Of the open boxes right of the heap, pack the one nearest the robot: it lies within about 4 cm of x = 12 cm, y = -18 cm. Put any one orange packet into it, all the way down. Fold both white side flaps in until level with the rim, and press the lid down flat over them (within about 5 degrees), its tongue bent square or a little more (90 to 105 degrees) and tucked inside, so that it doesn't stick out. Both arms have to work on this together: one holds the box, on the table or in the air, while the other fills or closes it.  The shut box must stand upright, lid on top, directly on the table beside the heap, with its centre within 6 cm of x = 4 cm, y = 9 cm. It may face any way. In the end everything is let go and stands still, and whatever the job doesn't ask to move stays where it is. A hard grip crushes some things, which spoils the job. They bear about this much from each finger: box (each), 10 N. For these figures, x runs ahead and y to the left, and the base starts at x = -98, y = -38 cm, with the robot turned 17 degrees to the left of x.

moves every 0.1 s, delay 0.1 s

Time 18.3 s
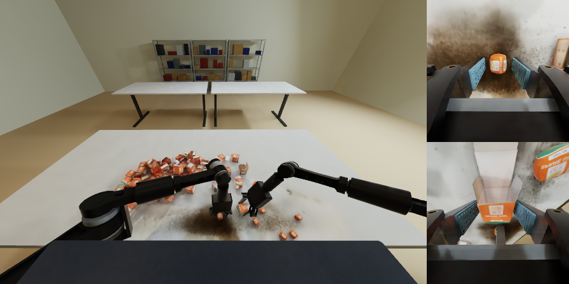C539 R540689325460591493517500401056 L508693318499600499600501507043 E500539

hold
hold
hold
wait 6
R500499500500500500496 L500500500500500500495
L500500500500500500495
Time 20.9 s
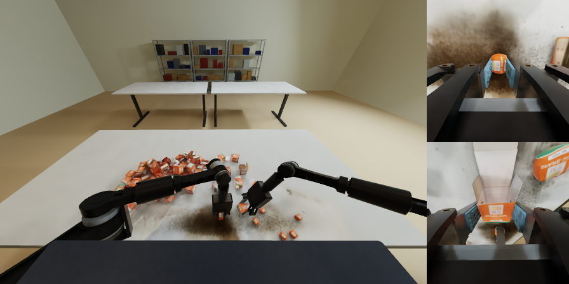C539 R540689325460591493517500401048 L508692318500600499600500507023 E500539

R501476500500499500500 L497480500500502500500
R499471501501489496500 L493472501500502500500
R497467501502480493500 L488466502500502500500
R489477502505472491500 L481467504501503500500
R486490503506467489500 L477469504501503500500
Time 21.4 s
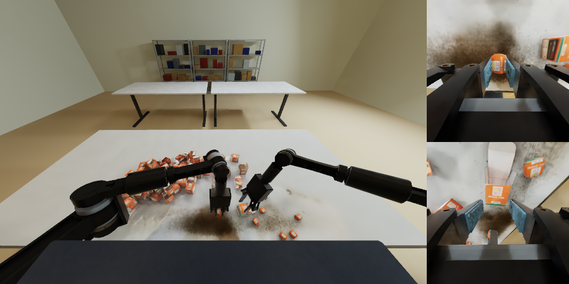C539 R539676325469594487537500407048 L505678318500600499600500503023 E500539

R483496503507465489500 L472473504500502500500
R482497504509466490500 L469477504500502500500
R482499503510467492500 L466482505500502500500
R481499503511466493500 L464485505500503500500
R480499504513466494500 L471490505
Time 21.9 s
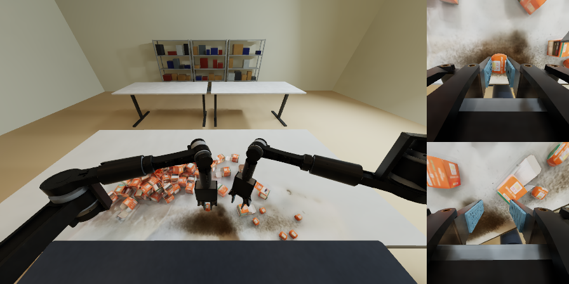C539 R531674327494599491585501448048 L489666320500600500600500498023 E500539

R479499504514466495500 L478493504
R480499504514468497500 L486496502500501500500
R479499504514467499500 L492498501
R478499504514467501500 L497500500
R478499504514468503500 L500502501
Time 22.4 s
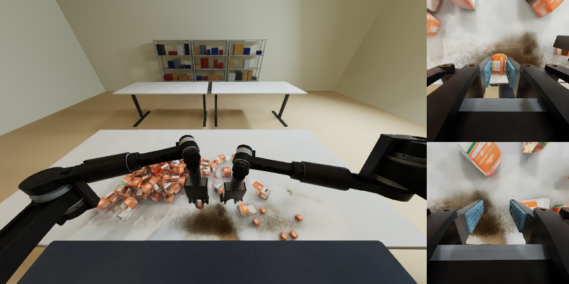C539 R520674330498599516600500509048 L481663321500600500600500496023 E500539

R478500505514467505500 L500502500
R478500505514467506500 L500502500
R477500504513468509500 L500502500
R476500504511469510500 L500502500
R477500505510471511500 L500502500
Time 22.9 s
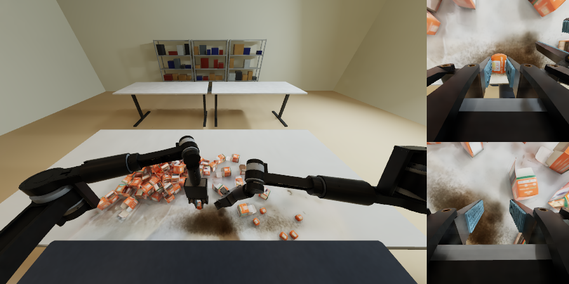C539 R507673332470590532574500567048 L480664321500600500600500496023 E500539

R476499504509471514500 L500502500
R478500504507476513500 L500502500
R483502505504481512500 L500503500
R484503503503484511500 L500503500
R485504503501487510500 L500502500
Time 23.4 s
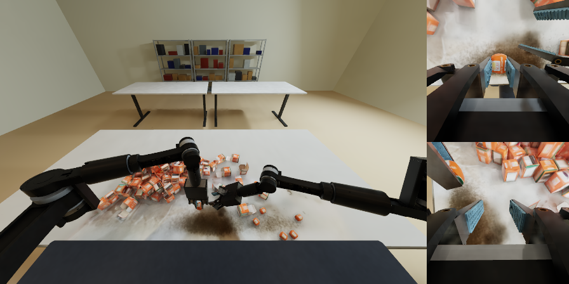C539 R495673334437575522533499595048 L480666321500600500600500496023 E500539

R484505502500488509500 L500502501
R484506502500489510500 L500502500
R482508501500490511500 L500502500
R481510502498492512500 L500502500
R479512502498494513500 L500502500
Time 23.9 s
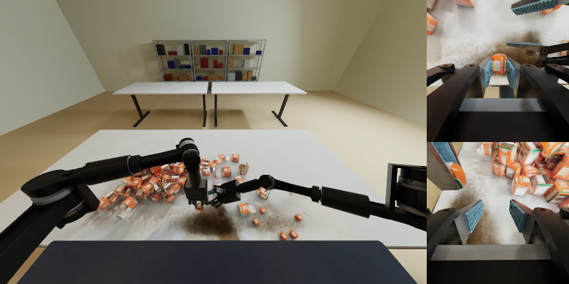C539 R487677336421561509510498600048 L480667321500600500600500496023 E500539

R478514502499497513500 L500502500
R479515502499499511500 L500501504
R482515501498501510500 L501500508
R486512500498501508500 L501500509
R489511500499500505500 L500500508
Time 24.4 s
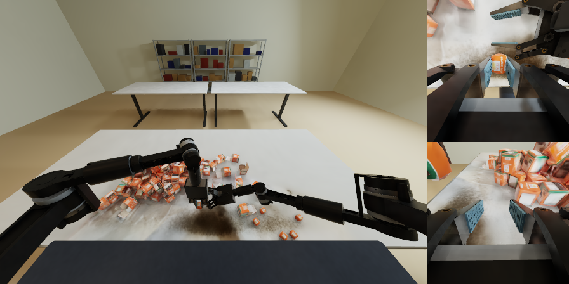C539 R477685338410544505505500600048 L480668323500600500600500496023 E500539

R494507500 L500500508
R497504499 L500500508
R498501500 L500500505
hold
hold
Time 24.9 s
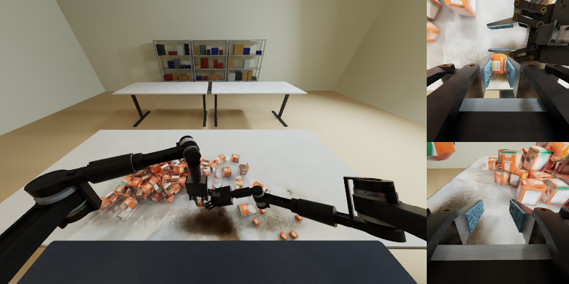C539 R475687338409541505505500600048 L480668326500600500600500496023 E500539

hold
R503498499
R506496499
R514491499500500495500
R520487497499500491500
R526485499501501488504
